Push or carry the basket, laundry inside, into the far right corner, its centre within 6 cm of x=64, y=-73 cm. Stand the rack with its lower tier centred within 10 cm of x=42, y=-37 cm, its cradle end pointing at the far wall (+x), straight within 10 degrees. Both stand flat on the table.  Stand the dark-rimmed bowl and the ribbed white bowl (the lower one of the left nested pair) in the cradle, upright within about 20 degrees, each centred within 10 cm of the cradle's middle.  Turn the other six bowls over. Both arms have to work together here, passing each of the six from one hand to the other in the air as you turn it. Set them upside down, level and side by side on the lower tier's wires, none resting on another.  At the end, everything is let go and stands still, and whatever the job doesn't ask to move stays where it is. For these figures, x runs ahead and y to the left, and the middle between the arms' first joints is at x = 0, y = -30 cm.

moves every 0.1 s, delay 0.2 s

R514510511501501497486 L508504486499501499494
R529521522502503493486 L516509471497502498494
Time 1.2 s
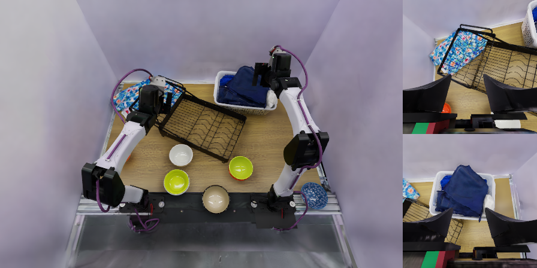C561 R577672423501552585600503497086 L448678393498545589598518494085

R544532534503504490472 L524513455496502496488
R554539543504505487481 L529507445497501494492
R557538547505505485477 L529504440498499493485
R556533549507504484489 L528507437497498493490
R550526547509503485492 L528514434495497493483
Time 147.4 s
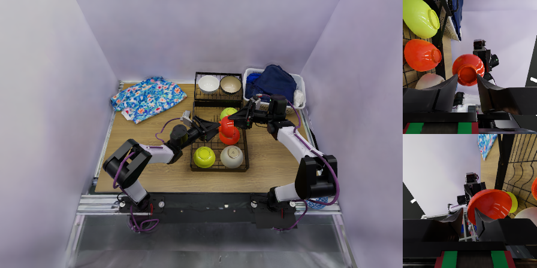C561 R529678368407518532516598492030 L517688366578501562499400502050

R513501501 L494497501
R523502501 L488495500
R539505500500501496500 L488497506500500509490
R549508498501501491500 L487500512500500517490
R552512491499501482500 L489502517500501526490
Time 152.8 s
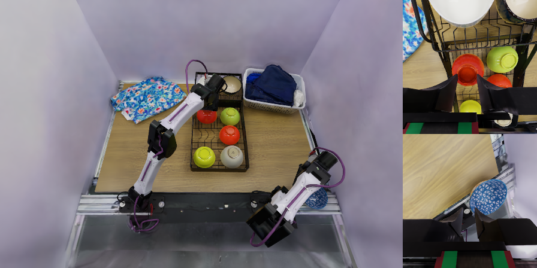C561 R615722302535592516583477450030 L507704404504581559600501491050

R509507506503496497500 L497523508499499503490
R508505506502496498500 L496517507
R506502505502497498500 L495514506
R505501505502497498500 L494514504499499503490
R504501504501497499500 L493514503498499503490
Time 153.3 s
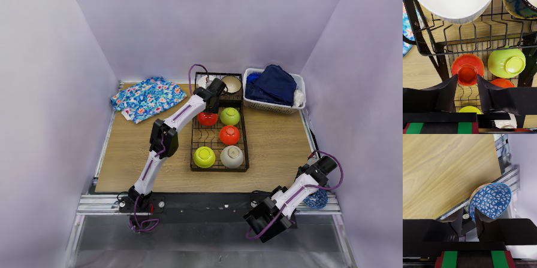C561 R617726302536592517584477451030 L509710406504581558600502491050

R503500504 L493515503498499503490
R503499504 L493514503498499503490
R503499503 L493514503498499503490
R502500503501498499470 L493513502498499503518
R501500502500499500470 L493509502498499503518
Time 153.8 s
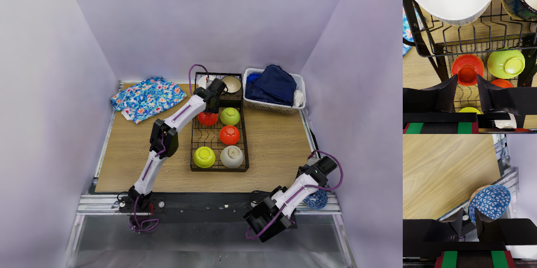C561 R617727302536591518584476452030 L509711406504581558600502491050

R501500501500500500481 L494504501499499502518
L496503500
L499499498
L499499498
L499499498
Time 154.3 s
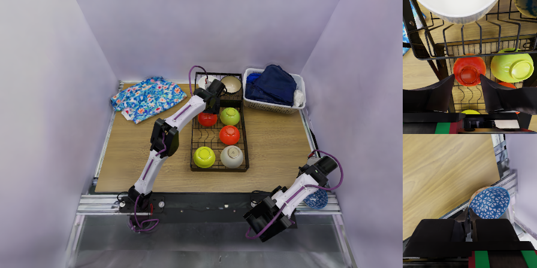C561 R618727303536591519585476453004 L508714407502582557600503492067

R499487500 L499492498
R499474501 L499486498
R492461506501499504497 L500475494499501496500
R487449512502499506497 L501467490499501490500
R472448522504497513497 L500464481498501481500
R457452527504497520497 L501456473498501471500
R441458532504498528497 L505444468501501460506
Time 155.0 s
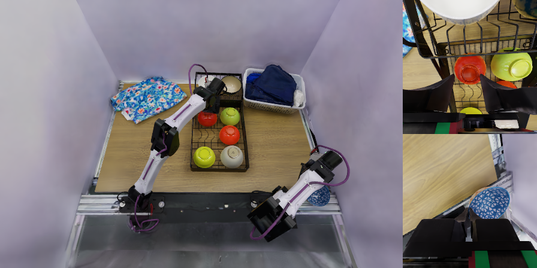C561 R616718306532593521587480455004 L507713406501583555600504492067

R433459534504499533497 L513434471504500451506
R428458536505500536497 L521434473505500446506
R426456538505500537497 L526437474505501444500
R424455539505500538497 L527441472504503444505
R422452539506499539497 L526442470503504444500
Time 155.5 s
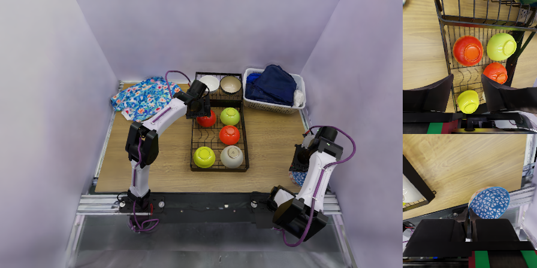C561 R598705322498596527593512466004 L499704393528582550595469498074

R423451540506499540497 L524438469504504444500
R423449540506499540497 L523433468505504443500
R423447543506498541497 L521429466505505443500
R424444546507497541497 L519427465506505444500
R425441548508497542497 L519427466507506447500
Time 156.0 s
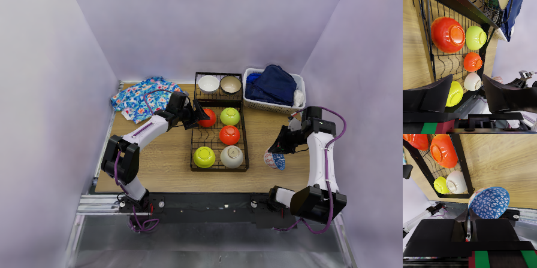C561 R572693339458586530582550473004 L500698380564559550565424506078

R427438548509496542497 L518429466507506450500
R430437546510496541497 L522433471508506457500
R433435544510495541497 L527438473509507463500
R438435541510495539497 L523444478509507473500
R442436537510494537497 L516456483509506482500
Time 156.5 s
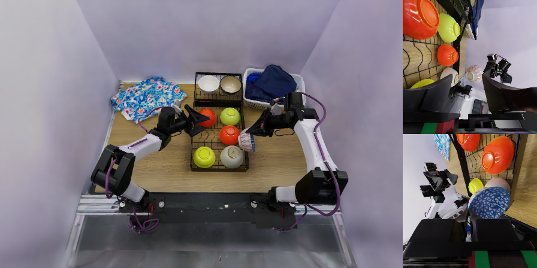C561 R547683357426560531556580479004 L503689372581523553521403510078

R460449523507494528497 L506471490506504489500
R476461510505495519497 L503481491505504493500
R490470500503496512497 L502485491504504495500
R494476495503496508497 L502487491504504495500
R495481492502496507497 L502489492503503496500
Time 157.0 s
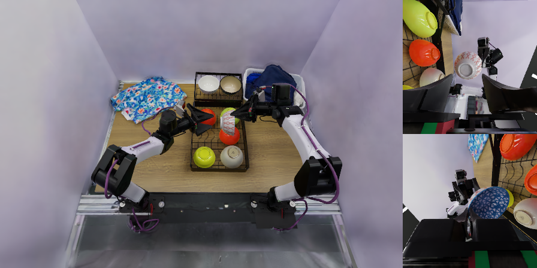C561 R531671370412533533530594487004 L508680369585507551505400505078

R496483492502496506497 L501492493503503497500
R497485492502496504497 L501494494502503499500
R498489492502497503497 L501496495
R499492494 L500497496
R499493496 L500497498
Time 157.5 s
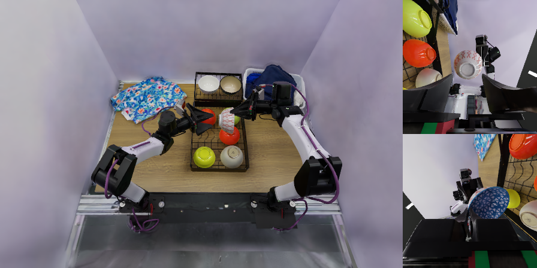C561 R530668370409528532525596488004 L508678368586503550502400502078

R499495497 L500497499
R500497498 L499498500
hold
hold
R500502501
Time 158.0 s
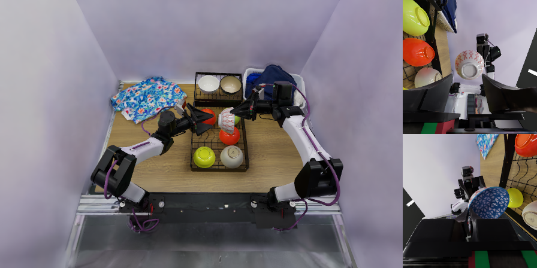C561 R529665369408526531524597490004 L508677367587502549501400502078

R500502501
R500502501
R500502501
R500502501
R500502501
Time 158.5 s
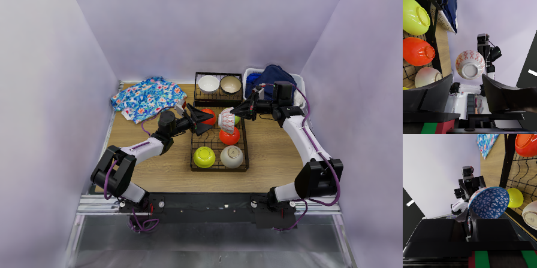C561 R529665369408526531524597490004 L508677367587503549502400503078

hold
R500502501
R501502501 L505496499
R501502501 L510494498501499500500
L515493499
R501502501 L518491500
L515492503501497499500
L512496506500496499500
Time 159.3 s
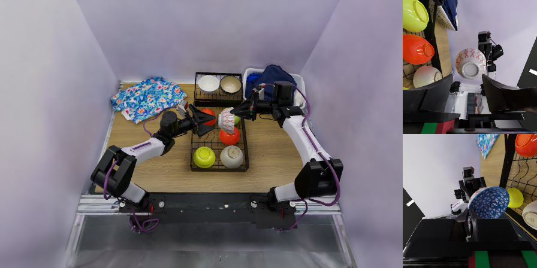C561 R529665368408526530524597490004 L511677365588503547502400502078

L510501507499496500500
L508503508499497500500
L506503509499497500500
L505506509498497501500
L504507508498497501500
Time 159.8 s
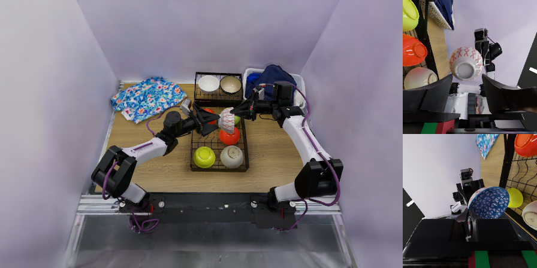C561 R529665369409526531524597490004 L515674364588501548501400500078

L504507508498498501500
L504508507
L504507507
L503507506
L502504504
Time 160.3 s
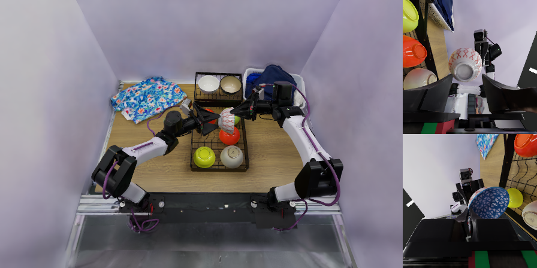C561 R529666369409526531524596490004 L515674365588501548501400500078

L501501502
hold
hold
hold
hold
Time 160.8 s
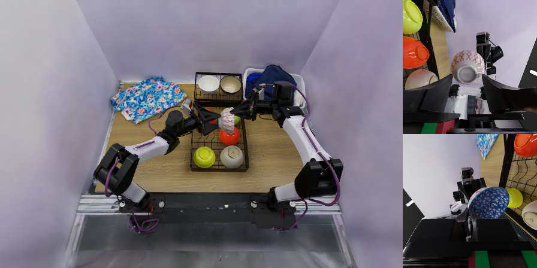C561 R529666369409526531524596490004 L516675367587503550502400502078

L500500499500500500460
L500500500500500500460
L500500500500500500460
L500499499501500499460
L500499499501500499460
L500499499500500499460
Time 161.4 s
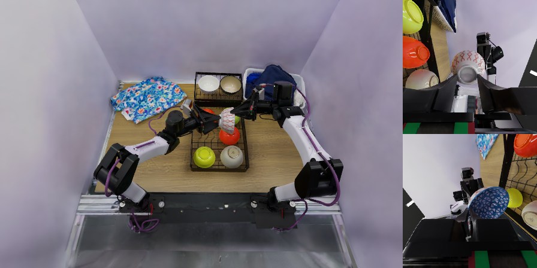C561 R530666369409526531524596490004 L516676367587503550502400502053

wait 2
R499500500500500499527
R499500500500500499527
R499500500500500500523
L499497500
L498496500
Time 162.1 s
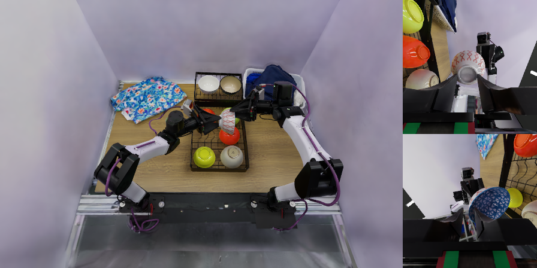C561 R530666369409526531524596489030 L516676367587504549503400503053

L498496500
L498497500
R510500501 L492494500
R521500502 L486490500
R536495495 L487494501502501508490
R546488487 L488496502503502517490
R545476471 L492499502503504527490
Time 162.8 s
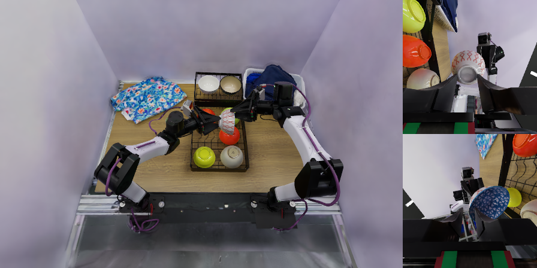C561 R532666368409527531525596489030 L515677367586505550503400504053

R539468455501497501500 L495500502504506533490
R523473458500495502500 L494506502503506538490
R511480466500495503500 L490517501502506543490
R501489479499495503500 L487527501500505547490
R500494488498497503500 L486536502498505550490
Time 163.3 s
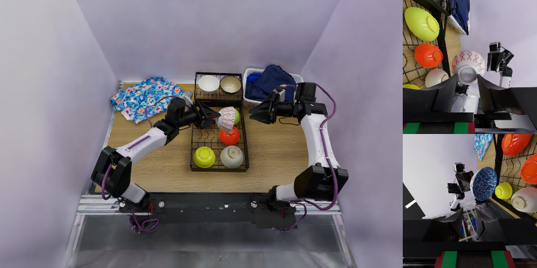C561 R548660362411528535527596490030 L514675371583526550531405498053

R500493493499498503500 L486544500496505552490
R501492495500498503500 L483546497495505554490
R500492497501498503500 L480542496496504554490
R500494499 L476535497497504553490
R501497501 L474531496497504551490
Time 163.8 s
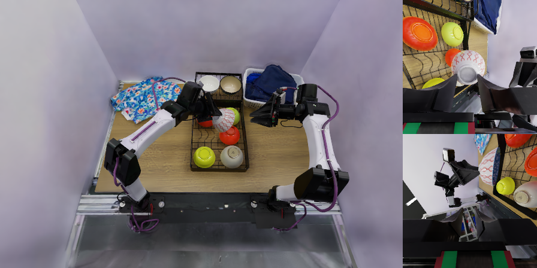C561 R547659358409528531526596489030 L515680376561562549574433493053

R501500502 L471530496497504551490
R502501502 L469533494496503546490
R501502502 L467535492496502542490
R501502502 L467540489496502533490
R500502502 L469540490496501525490
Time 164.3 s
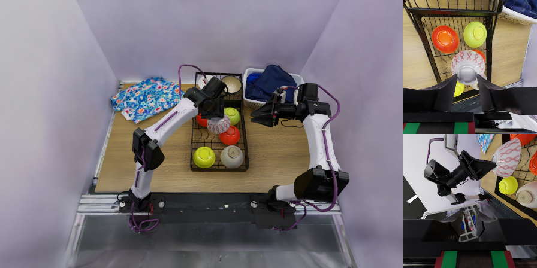C561 R547657357408526530524597491030 L516688380526583549596476489053

R500502502 L474527492497501517490
R500502502 L480515494498501511490
L487502496500502507490
L489499496500502506490
L488499494499501506490
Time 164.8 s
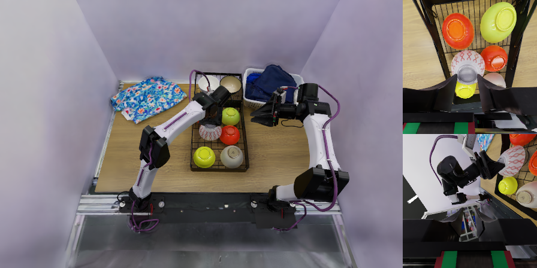C561 R547658357408526530524597490030 L511700378509588547599496489053

L488499493498501506490
L488499493498501506490
L490499493498501505490
L492498494498501503490
L496497496
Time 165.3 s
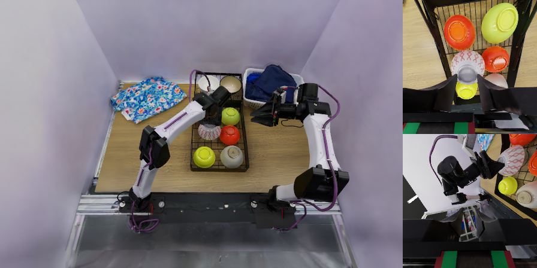C561 R547658357408526530524597491030 L509700379506588547599499488053

L498497498
L500496499
L501496500
L501496501
L501496501
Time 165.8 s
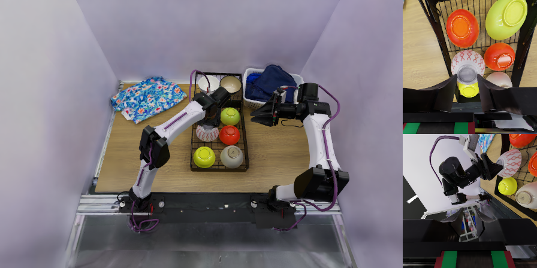C561 R547658358408526530524597491030 L508700377504589545599502487053

L501496501
L501496500
L501496500
L501497500
hold
L502501501
L502502501
L502503501
L502503501
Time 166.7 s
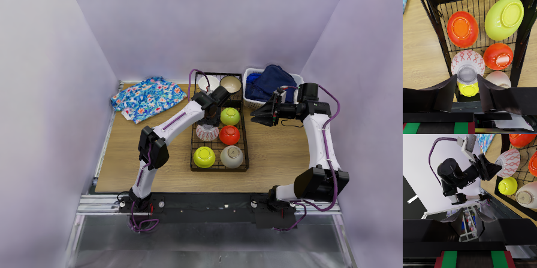C561 R547658358408526531524597491030 L508699377505589546599502487053

L502502500
L502502500
L502502501
L501502501
L502512502
L503521503498500500490
L502529503
L501531503497500500490
L501530502497501499490
L500527502
L499523503
